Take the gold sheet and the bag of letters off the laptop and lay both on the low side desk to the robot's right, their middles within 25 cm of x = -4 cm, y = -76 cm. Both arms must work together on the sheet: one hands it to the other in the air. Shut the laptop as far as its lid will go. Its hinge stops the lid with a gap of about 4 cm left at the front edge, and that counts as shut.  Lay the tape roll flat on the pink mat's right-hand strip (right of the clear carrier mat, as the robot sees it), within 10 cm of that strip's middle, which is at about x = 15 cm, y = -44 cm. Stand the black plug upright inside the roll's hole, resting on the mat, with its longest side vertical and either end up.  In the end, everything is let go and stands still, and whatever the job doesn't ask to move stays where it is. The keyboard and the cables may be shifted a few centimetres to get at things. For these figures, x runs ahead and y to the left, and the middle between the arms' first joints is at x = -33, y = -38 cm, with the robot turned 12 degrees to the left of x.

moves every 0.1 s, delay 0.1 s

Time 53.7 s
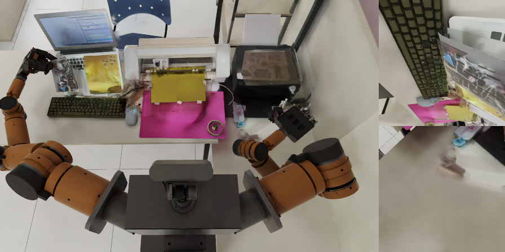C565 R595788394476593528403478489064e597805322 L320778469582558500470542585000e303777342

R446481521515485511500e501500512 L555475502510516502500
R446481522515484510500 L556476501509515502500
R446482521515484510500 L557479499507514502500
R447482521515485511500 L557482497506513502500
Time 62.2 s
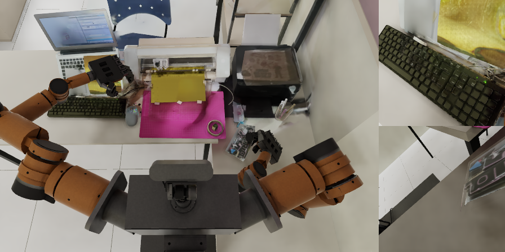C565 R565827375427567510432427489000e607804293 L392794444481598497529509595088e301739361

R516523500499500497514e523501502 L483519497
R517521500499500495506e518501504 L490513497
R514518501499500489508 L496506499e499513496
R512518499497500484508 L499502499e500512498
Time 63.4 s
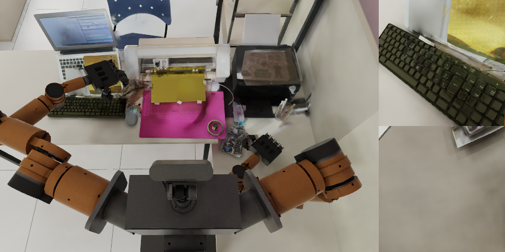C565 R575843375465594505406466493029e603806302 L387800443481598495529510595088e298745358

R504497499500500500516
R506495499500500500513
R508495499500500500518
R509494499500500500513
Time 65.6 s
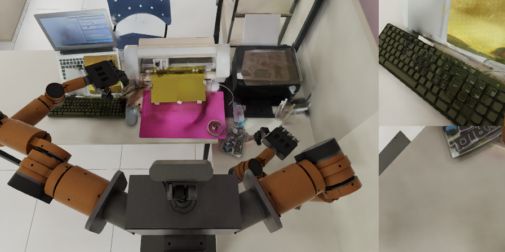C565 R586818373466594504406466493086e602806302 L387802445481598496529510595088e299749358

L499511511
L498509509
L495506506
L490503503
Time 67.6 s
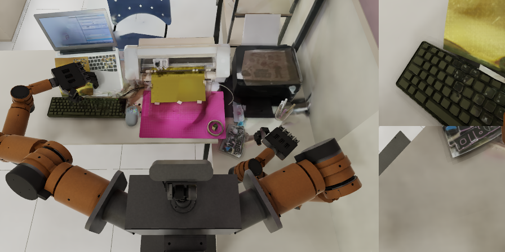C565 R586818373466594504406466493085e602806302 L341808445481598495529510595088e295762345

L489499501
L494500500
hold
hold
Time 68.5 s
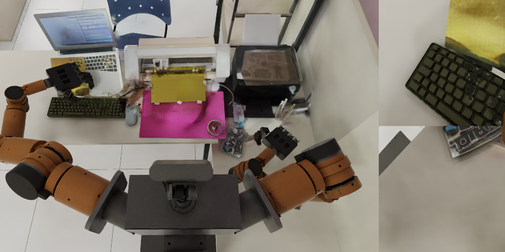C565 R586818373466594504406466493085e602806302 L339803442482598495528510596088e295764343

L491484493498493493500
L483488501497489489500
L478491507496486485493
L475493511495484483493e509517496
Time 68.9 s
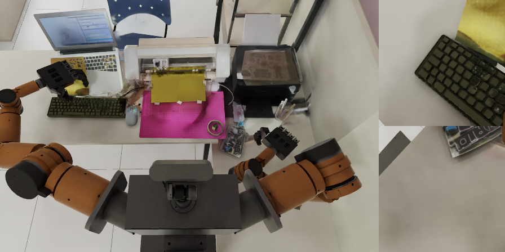C565 R586818373466594504406466493085e602806302 L333798442499599489515511598081e294767338

L474493513496483483495e511517498
L474491514496483482495
L473493512495483482494
L474493513496483483500
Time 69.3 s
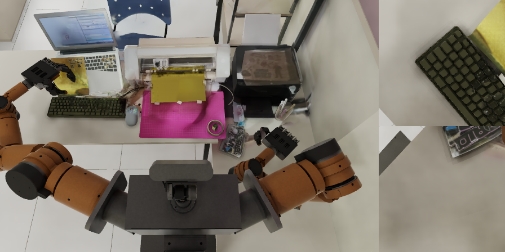C565 R586818373466594504406466493085e602806302 L321794447529595486493517598071e298773337

L474494513496483483494e510512500
L474494512495484483495e510512501
L473492513496483482494
L473493513496483483500
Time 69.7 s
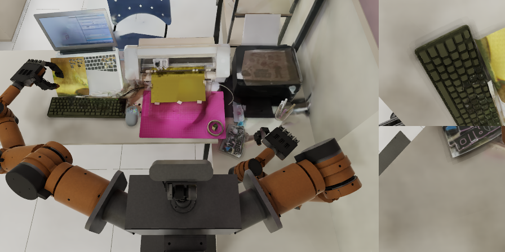C565 R586818373466594504406466493085e602806302 L310791453557582491474528592060e300776336

L474494512495484483494
L474494512495484483500
L474495512495484484494
L475496512495484484500
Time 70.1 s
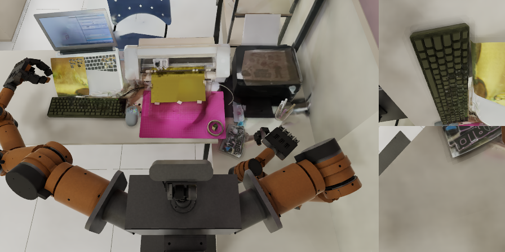C565 R586818373466594504406466493085e602806302 L298788458578563503461544581050e301778335

L481502515496487487500
L486509517497490491500
L493515520499495495500
L498521521
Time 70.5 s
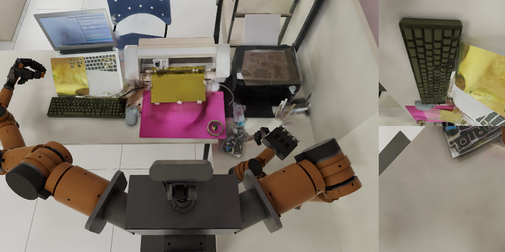C565 R586818373466594504406466493085e602806302 L292792465584553512457553573048e302778338

L501514517
L502508512
L501504506
hold
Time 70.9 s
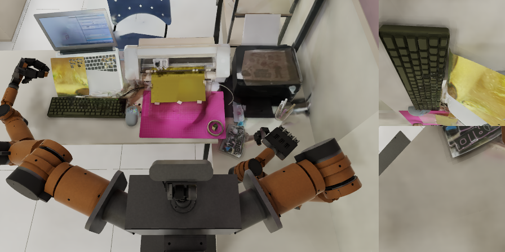C565 R586818373466594504406466493085e602806302 L292797470585551512457553573048e308778347

hold
hold
L500503502500500500495
L500506504500500500495
L501509509500499499500
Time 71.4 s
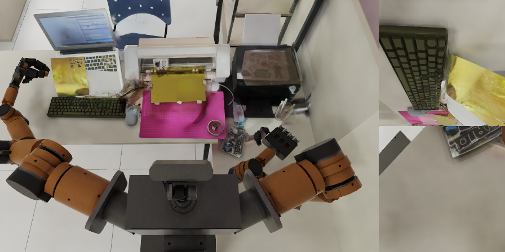C565 R586818373466594504406466493085e602806302 L292798471585552512457553573042e309778349

L503513513
L511508510
L517501506
L518502502
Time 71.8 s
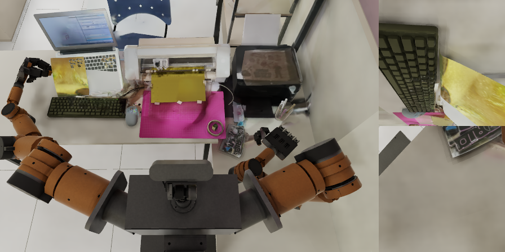C565 R586818373466594504406466493085e602806302 L296802475585551513457553573043e313779353

L518501502
L513501501
L508501500
L504501500500500500460
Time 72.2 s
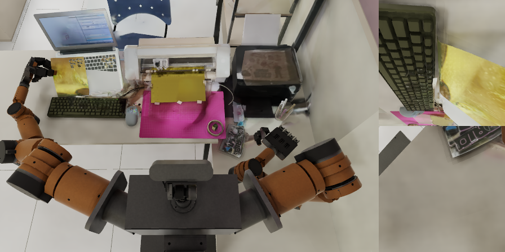C565 R586818373466594504406466493085e602806302 L301802476585551513457553573043e314781350

L501500500500500500460
hold
hold
hold
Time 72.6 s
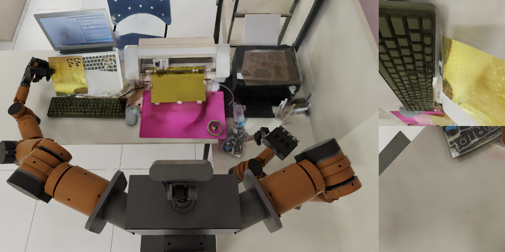C565 R586818373466594504406466493085e602806302 L302802476585551513457553573000e314782349

hold
L500497497
L500494494
L500488489
L500482484
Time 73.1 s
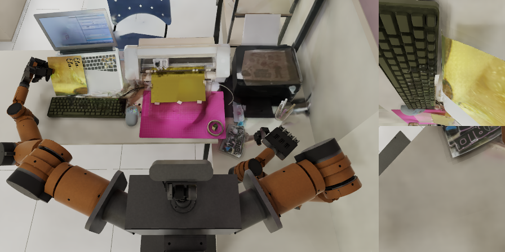C565 R586818373466594504406466493085e602806302 L302798473586550514457554573000e310781345

L500477485
L500472489
L500479493
L500488496
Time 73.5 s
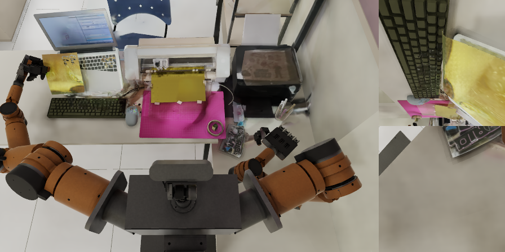C565 R586818373466594504406466493085e602806302 L302788469585550513457553573000e301778336

L500494498
hold
hold
hold
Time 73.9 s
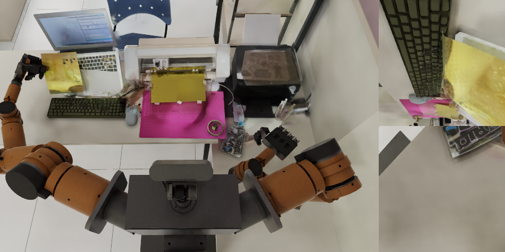C565 R586818373466594504406466493085e602806303 L302786468585551513457553573000e300777336

R496497506502499500500 L507496501502503499500
R491494512504498500500 L513492502505505499500
R481488524507496500500 L527484504510509498500
R473483534510494501500 L539477506514513498500
R469479538512493501500 L545473507515515497500
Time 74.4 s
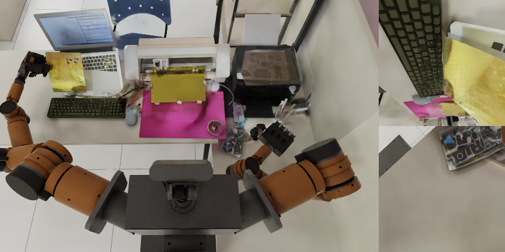C565 R578814383464593512407466483085e599806309 L313781469587549508468543585000e308781342

R469477540513493501500 L547474506514515497500
R471473538512493501500 L548476504513514497500
R474470535511494502500e492497535 L550478503512513498500
R477465532511494503500e492496536 L552481502510512498500e529500526
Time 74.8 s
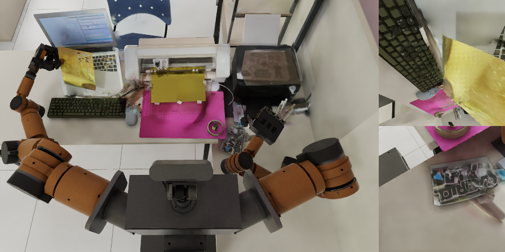C565 R565802399460588525411468468086e595805320 L334771471588547498489525596000e319783354

R480461530510494503500 L552483500508512499500e530500524
R483458527509495505492 L553485499507510500500
R486454524509496506492 L555487498505509500500
R490450520508496506494 L557491495503508500500
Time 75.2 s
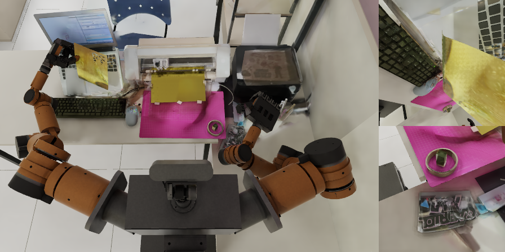C565 R557784411452581533415468457077e591802333 L358765471587547488505515599000e330784361

R492447518507496507495e485486533 L558493493501507501500
R494445516506496508494e483482535 L560497491499506502500
R495442515506496508495 L561499490498505502500
R495445514507496508495 L561500489498505503500
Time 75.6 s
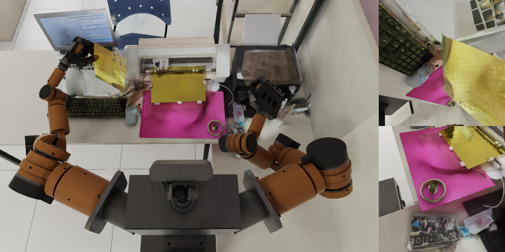C565 R555761418442573537422464449066e583795345 L383763467585549480513517598000e337787360

R496448513506496507500 L562500488498504503500
R498463509504497505500 L562499488497504503500
R498476506503498504500 L562500488497504503500
R499490503 L562500489497504503500e523502503
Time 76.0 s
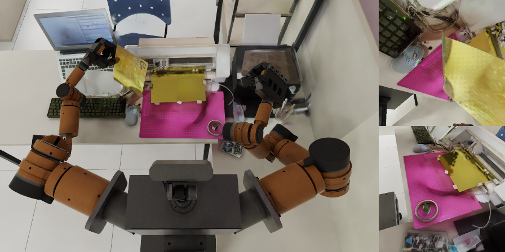C565 R554746422436566538427462443062e578789353 L407763463582551474518521596000e343790359

R500497501 L562499489497505502500e524500506
L561498489498504502500
L562499488498504503500
L562499489497505503500
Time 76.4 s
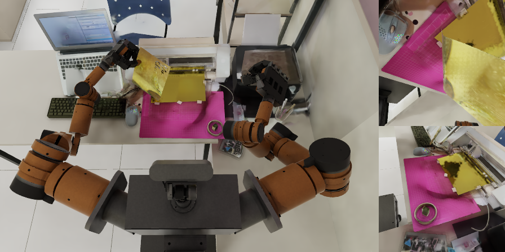C565 R553745422435565539428461443062e577788354 L437764458577553466523527593000e353788362

L562498489497505503500
L562498489498504503500
L562499489498504503500e538490508
L562499488497504503500e544489506
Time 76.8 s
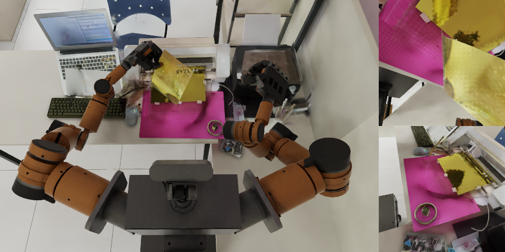C565 R553744422435565539428461443062e577788354 L464764454572555458528532591000e364783366

L562497488497504502500
L562497489497504502500
L563497488497505502500
L561497488498505503500e554475497
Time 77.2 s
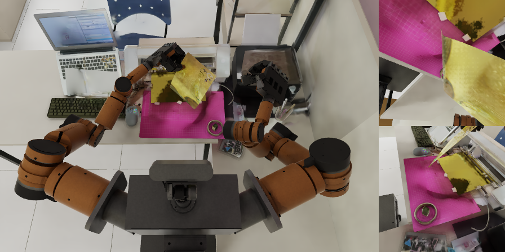C565 R553744422435565539428461443062e577788354 L490764450567556451531538587000e383776368

L559497488497504502500e553471495
L542496491497503500500
L527496494
L512499498
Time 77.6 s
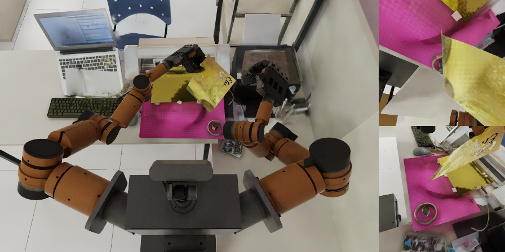C565 R553744422435565539428461443062e577788354 L508764447564556447534541585000e399767367

L504498498
hold
hold
hold
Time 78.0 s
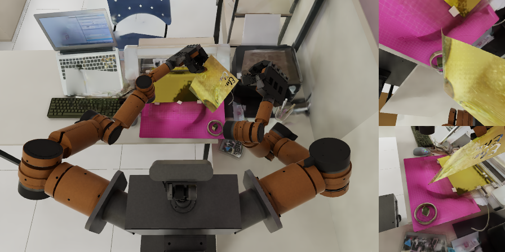C565 R553744422435565539428461443062e577788353 L509763446564555447535541584000e401766367

R496503500
R492505501500501500500
R485511503501501499500
R479515504
R479516505500501498500
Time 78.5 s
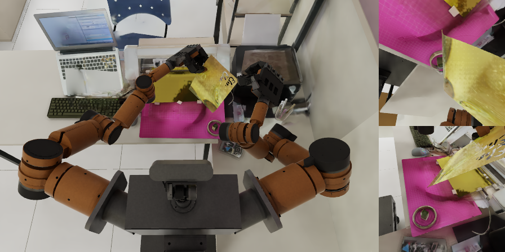C565 R547748424435565540427462443062e577789352 L509763446564555447535541584000e401766367

R480514506
R481513506
R482512506
R488509504e501499504
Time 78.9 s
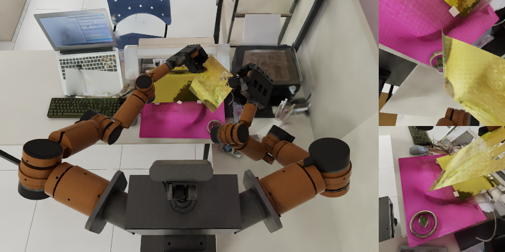C565 R540753426436565541426463444062e576790350 L509763446564555447535541584000e401766367

R493506502e503498506
R497502501501500500460
R499500500500500500460
R500500500500500500478
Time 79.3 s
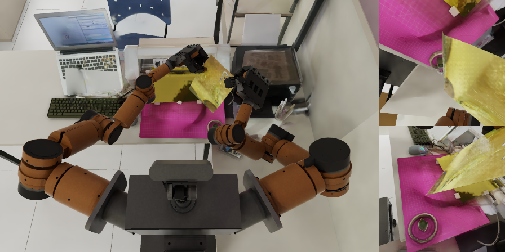C565 R537755427436566541426463444022e576790351 L509763446564555447535541584000e401766367

R500500500500500500479
hold
hold
hold
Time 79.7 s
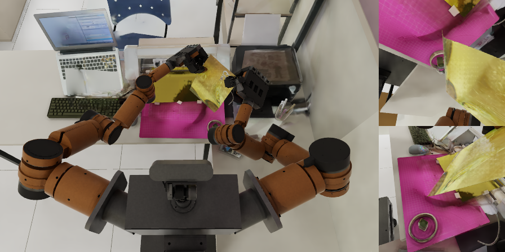C565 R537755427436566540426463443000e576790351 L510763446564555447535541584000e401766367

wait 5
L499500502499500501507
L498499503499500501507
L497498506501500500515
L497497506500500500512
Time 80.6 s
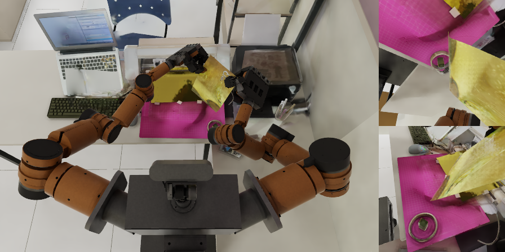C565 R537755427436566540426463444000e576790351 L509763448563556447534541584014e400765368

L495494508499500500537e495493508
L492495511501500500533
R510505492499503500500 L487491518501500500516
R519511484497506500500e504504497 L482487526
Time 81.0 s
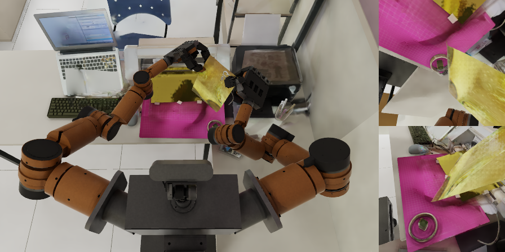C565 R539756425437566541425463445000e577790350 L505761452563556447534541584055e397763371

R531519474495509499500e506507493 L466484520504498501500
R540523466495512498500 L453484511507496501500
R542525464494513498500 L444492505511495505508
R542525464494513498500 L440490502511494505508
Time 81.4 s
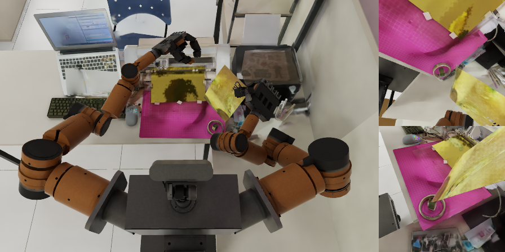C565 R555765412446571546416461462000e579794346 L487753458565561455530534589061e384766375

R542525464494513499500 L439491502512494505506
R543526463494513499500 L439490502512495505500e469525491
R543525463494513498500e512516463 L439489502511495504505e481525486
R543525464494513498500e513516456 L439487503510494502500
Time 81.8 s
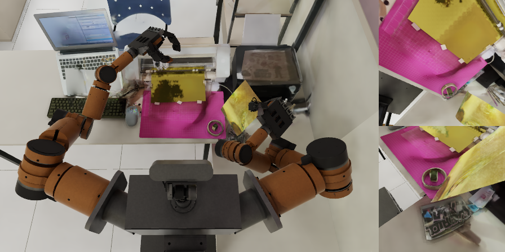C565 R574776397458576550410461483000e584799336 L461748458563572472520520596070e365775375

R543528463493513499500 L439487503509494504505
R544526464493513499500 L440487503509494505500e481511493
R542524467494514500500e516508461 L441486506509494506505e492510494
R540524470494514501500e514506456 L442485507507494504500
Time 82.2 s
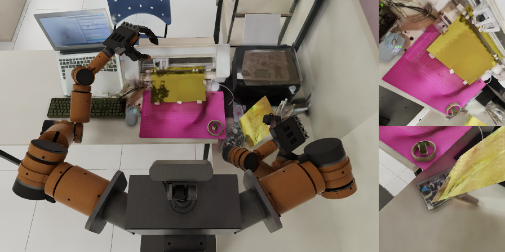C565 R593786382468581550408461505000e591804322 L435742460560579487511507599078e354779372

R539525472492515503500 L443483510506494506500
R537522477494517505500 L444483512505494508500e489491509
R534519484495518508500e497497483 L444481515504494509500e497487512
R532518489495518510500e489495485 L445479517502493508500
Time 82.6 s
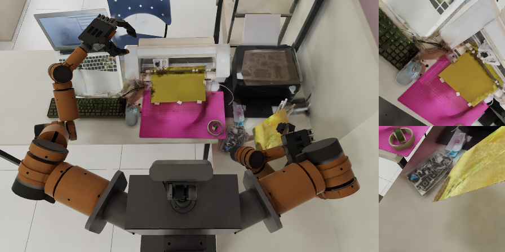C565 R609796372474583550416455531000e593805314 L411734464551586499502500600079e347775375

R530519491494520513500 L445478520502493509500
R528516495495521514500 L446478522501493510500e486467518
R523518498496517512500e489495511 L447477523499493511500e490462519
R520522499497514510500e492496501 L449475524499493511500
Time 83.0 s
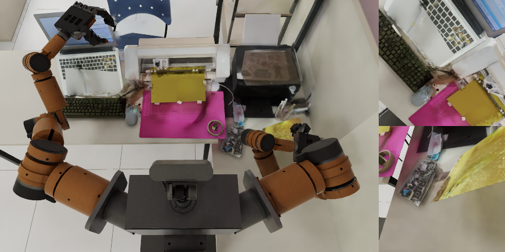C565 R620804370473582551438445556000e590803313 L387726474536593503491500600079e340762382

R513527494498508505500 L451479525499493510500
R507528492 L454483526499493509500
R507526488 L465491528500495507500
R510524487e509498466 L474498530500497504500
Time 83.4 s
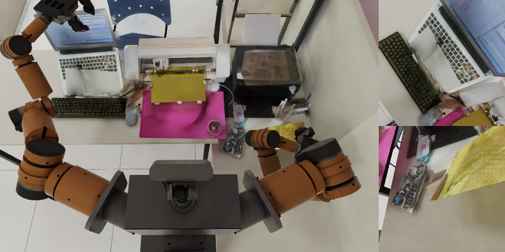C565 R625815367473581552445442561000e592802305 L368720485522597506482499598079e335747386

R510523486e509496466 L483507532
R509524484 L490512532
R509523486498500499514 L496510522
R509523488496500499507 L499505513
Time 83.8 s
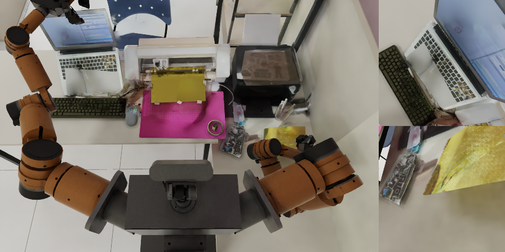C565 R629825362473581552445443561005e597801293 L362724498521598505481499598079e338740389

R507522490495500498510 L499502507
R506521491495500497507
R505522492493499496510
R505522493490500495506
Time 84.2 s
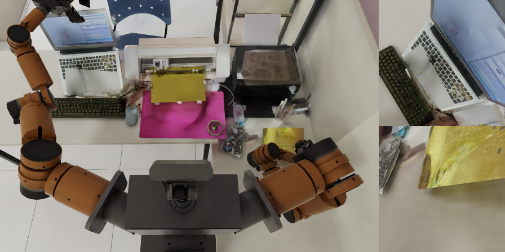C565 R632834358477586544442451565020e600801290 L362724499521598505481499598079e339738389

R504521495489500495506
R503520496489500495500
R503514497492500496500
R502509498496500497500
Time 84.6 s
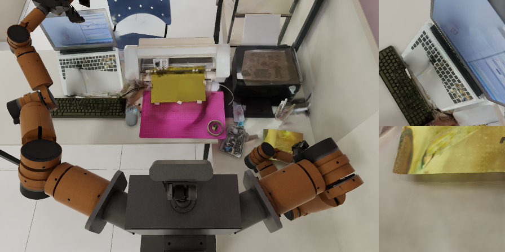C565 R633842356483594531439465572027e599801292 L362724499521598505481499598079e339738389

R501503498498500498506
R500499498499500500506
R500497496500500500515
R500495494500500500512
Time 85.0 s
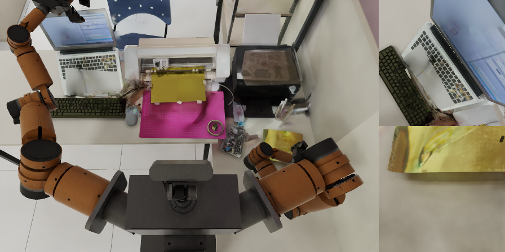C565 R633843355484594530439467572042e599801292 L362724499521598505481499598079e339738389

R500494492500500500517
R501494491500500500512
R501495489500500500513
R501496488500500500509
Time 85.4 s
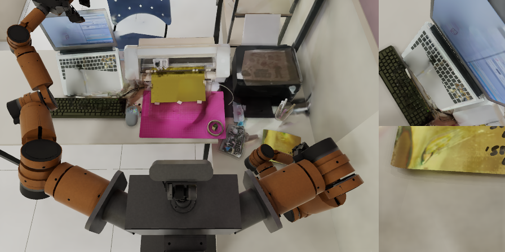C565 R634840351484594530439467572065e600800289 L362724499521598505481499598079e339738389

R500494488500500500512
R500492489500500500508
R501479492
R501467495
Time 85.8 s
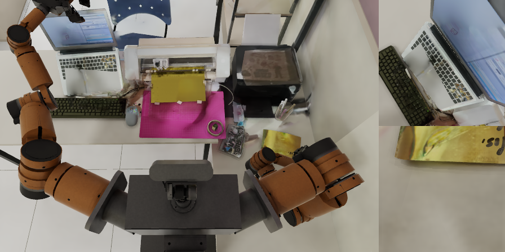C565 R634835346484594529439468572078e600800287 L362724499521598505481499598079e339738389

R500463498
R500462498
R500472499
R500483500e490499503
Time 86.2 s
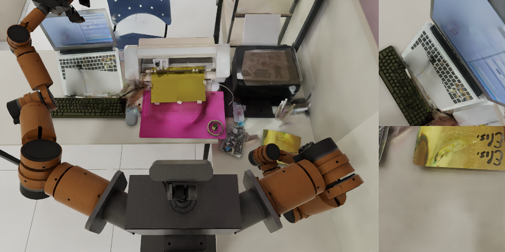C565 R634820345484594529439467572078e599800289 L362724499521598505481499598079e339738389

R500493500e492498499
hold
hold
hold
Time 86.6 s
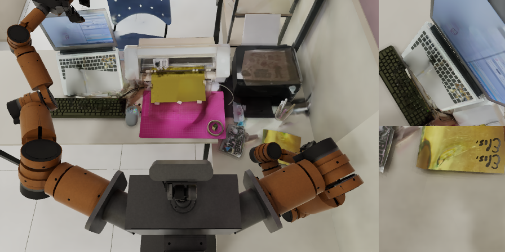C565 R634819345484594530439467572078e597800290 L362724499521598505481499598079e339739389

L500505499
L500510499
L500518497500501500500
L500523494500502500500
L499513476499504501500
